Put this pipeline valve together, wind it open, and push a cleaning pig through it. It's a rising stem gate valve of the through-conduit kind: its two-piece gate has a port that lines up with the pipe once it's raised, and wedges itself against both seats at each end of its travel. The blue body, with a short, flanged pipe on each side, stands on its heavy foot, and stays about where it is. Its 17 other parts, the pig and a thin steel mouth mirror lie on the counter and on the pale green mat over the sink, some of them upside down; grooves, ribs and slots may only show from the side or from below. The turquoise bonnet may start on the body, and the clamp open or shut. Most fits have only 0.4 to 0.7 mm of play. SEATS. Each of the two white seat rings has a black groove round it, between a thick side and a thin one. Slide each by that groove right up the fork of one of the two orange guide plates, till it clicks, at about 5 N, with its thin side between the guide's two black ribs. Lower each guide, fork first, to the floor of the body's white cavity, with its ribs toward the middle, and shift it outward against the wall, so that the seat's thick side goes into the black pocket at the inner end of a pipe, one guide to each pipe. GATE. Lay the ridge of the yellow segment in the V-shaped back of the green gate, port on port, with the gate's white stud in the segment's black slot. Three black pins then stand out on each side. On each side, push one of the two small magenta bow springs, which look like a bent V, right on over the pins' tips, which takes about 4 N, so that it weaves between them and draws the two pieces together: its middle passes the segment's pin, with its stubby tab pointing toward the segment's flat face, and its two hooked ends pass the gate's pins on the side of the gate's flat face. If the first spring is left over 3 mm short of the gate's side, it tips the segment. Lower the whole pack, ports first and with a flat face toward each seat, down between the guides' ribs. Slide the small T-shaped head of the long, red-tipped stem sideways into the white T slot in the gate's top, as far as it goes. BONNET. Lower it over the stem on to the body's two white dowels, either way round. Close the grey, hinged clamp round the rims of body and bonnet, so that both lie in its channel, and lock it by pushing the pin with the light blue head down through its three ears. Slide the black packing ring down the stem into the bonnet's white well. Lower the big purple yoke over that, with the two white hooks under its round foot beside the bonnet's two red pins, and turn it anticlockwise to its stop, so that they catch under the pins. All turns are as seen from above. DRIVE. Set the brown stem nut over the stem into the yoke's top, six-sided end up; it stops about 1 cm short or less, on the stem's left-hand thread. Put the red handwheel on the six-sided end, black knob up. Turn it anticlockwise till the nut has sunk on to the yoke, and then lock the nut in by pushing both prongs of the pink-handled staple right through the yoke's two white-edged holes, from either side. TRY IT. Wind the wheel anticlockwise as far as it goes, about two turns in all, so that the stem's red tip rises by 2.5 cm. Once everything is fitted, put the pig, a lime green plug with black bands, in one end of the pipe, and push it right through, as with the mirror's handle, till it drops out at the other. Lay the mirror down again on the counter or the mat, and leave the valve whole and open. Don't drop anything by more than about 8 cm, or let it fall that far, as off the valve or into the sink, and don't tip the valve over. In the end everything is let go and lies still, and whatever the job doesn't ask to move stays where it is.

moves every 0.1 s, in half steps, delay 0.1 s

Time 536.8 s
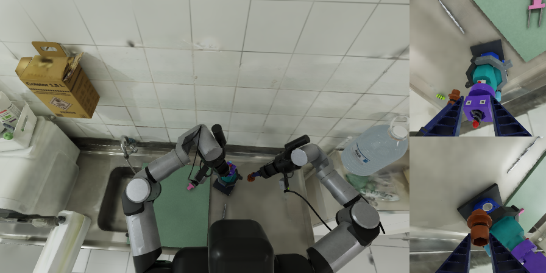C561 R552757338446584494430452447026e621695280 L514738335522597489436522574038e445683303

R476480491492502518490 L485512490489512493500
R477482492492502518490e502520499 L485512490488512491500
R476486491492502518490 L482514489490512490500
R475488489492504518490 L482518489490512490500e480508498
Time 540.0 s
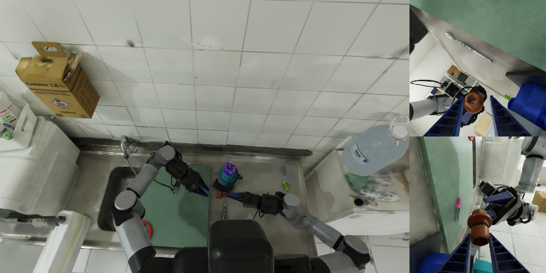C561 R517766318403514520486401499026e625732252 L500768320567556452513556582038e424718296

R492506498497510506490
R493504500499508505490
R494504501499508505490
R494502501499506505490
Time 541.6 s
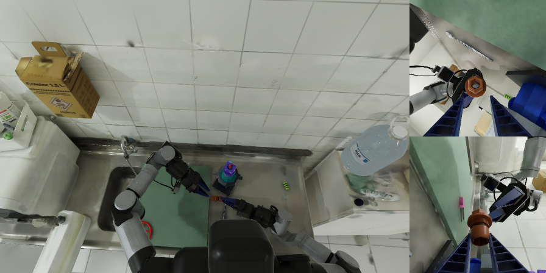C561 R513772315407507536495400507026e620743240 L500768320567556451513556582038e424718296

R499502503 Le502490503
R499500503501504502490
R500500504
R502498503
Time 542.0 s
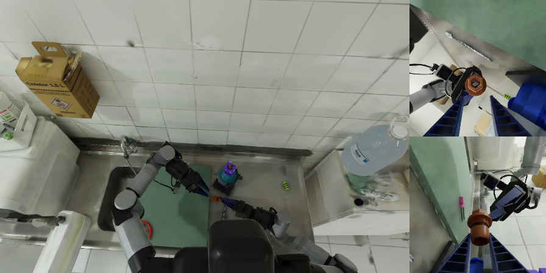C561 R512772315408506538497400509026e618745238 L500768320567556452513556582038e424717296

R503496505
R503498505
R501498506
R502498503
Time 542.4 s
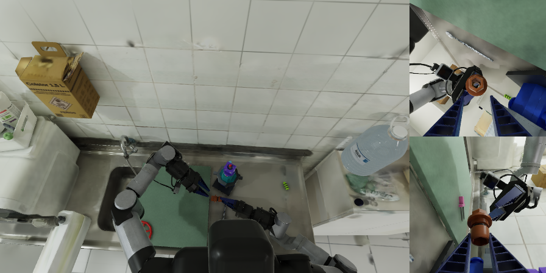C561 R513772315408506539497400508026e618745237 L500768320567556451513556582038e424717296

hold
hold
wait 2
L505504497
L508508493
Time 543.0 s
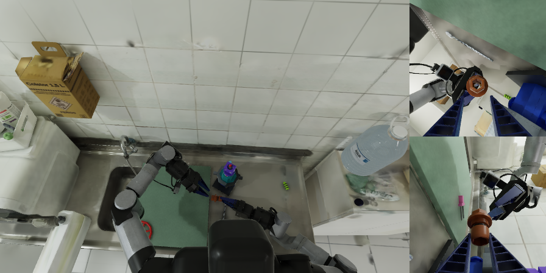C561 R513772315408506539497400508026e618745237 L501768320568556452513556582038e424717296

L508510491
L506512490
L505510493
L505510493498502501500
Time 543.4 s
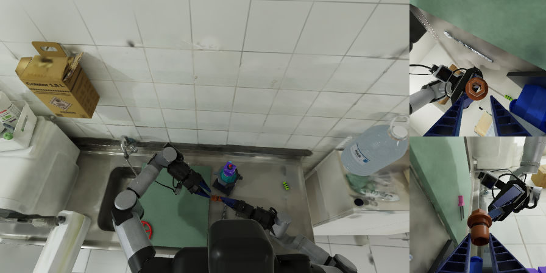C561 R513772315408506539497400508026e618745237 L502770319568556452513556582038e424718296

L503508494
L503506494
L504506495
L506508494
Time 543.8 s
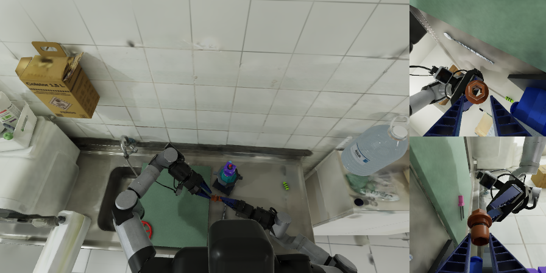C561 R513772315408506539497400508026e618745237 L503771318567556451513556582038e424718296

L506508494
L507506492
L505506493
L505508493
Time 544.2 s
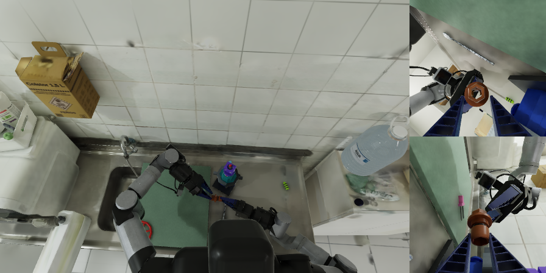C561 R513772315408506539497400508026e618745237 L504771317567556451514556582038e425718296

L502506496
L503506494
L506506494
L505506493
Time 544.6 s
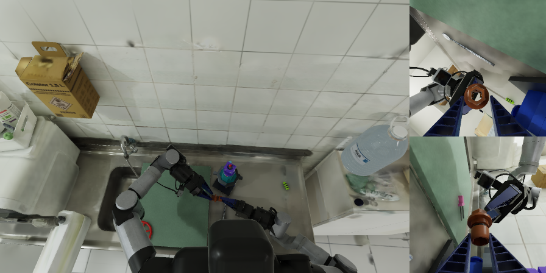C561 R513772315408506539497400508026e618745237 L505772317567556451513556582038e424719296

L506506494
L504506495
L502504496
L501504497
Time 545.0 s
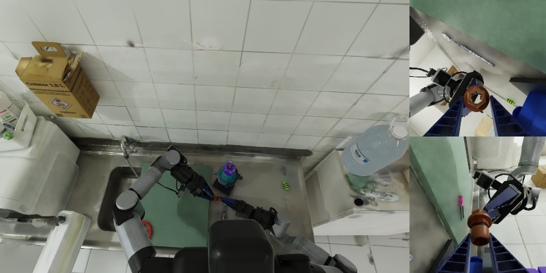C561 R513772315408506539497400508026e618745237 L505773316567556451513556582038e425719296

L501504497500500500462
L501504497500500500462
L500502496500500500476
L501502497500500500477
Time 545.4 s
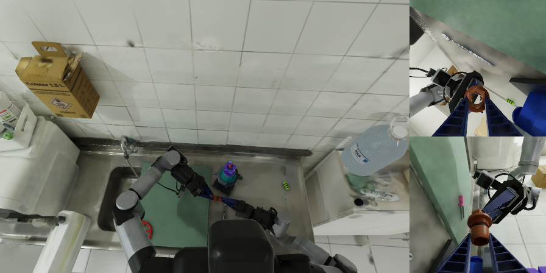C561 R513772315408506539497400507026e618745237 L505773316567556451513556582023e424719296

L499502498498500501477
hold
hold
hold
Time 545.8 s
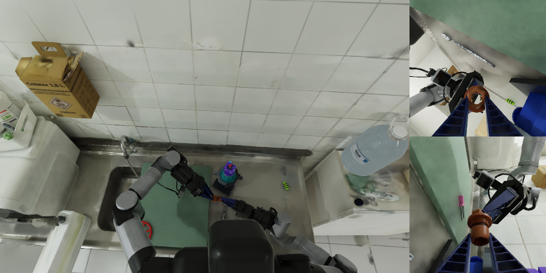C561 R513772315408506539497400508026e618745237 L505773316567556451513556582023e424719296

hold
R498500501500500500514
R498500501500500500510
R500500500500500500507
L503496501
L503496501
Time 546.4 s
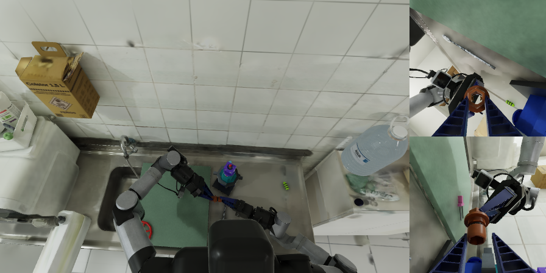C561 R512772315408506539497400507035e618745237 L505774316567556451513556582023e424719296

hold
R513500495
R524500489
R518500492
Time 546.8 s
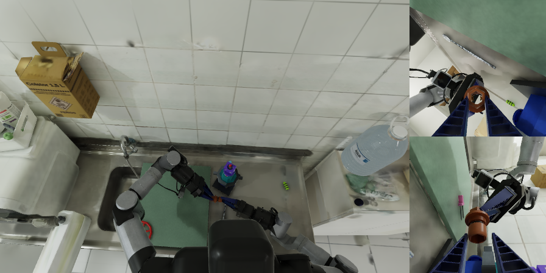C561 R515772314408506539497400508035e619744236 L505773316567556451513556582023e424719296

R515500494
R515498494
R515500494
R513498495
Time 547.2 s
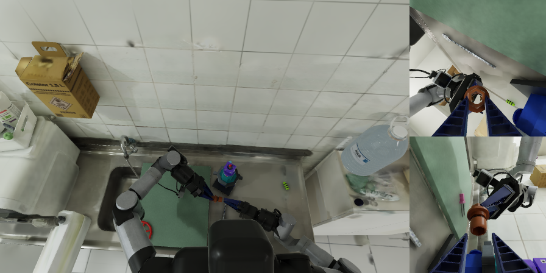C561 R518772313408506539497400508035e620742234 L505773316567556451513556582023e424719296

R511500496
R510500494
R510500494
R511500496
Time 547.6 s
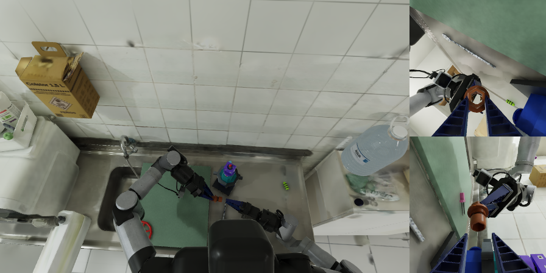C561 R520772312408506539497400508035e621741233 L505773316567556451513556582023e424719296

R505498497
hold
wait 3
R513500502499498498500 L502496503506504499490
R524496502498496497500 L503490505512506497490
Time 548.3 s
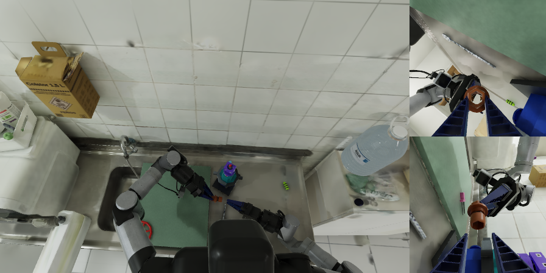C561 R521771312408506538497400508035e622739232 L505773316567556451514555582024e424719296

R530496504497494495500 L503484505515508498490
R528494505497494495500 L500486504515508498490
R528494505497494495500 L503486505514508497490
R516496504 L502492503509506499490
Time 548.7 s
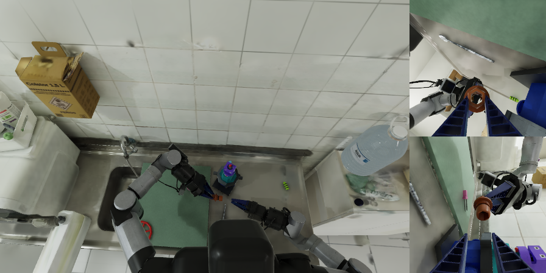C561 R527770312407510534493401510035e626734235 L506770317565560454519546587024e424717296

R517498506498496497500 L502492503507504500490
R523498508497496495500e506488503 L502492503509506499490
R529498511499496494500e507486505 L502490503511506498490
R528498509499496494500 L502490503509506499490
